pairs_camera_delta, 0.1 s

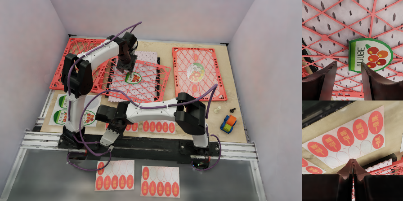R -155 107 832, -26 35 90, -89 -45 -9, 0. L -142 -169 965, 4 19 98, 97 24 -8, 44. Camera 867, 2 -46 -89

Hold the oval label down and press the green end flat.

R: position x=+0 y=+0 z=+0 | L: position x=+9 y=-9 z=-28 rotation rx=-1.6 ry=-2.0 rz=+0.5
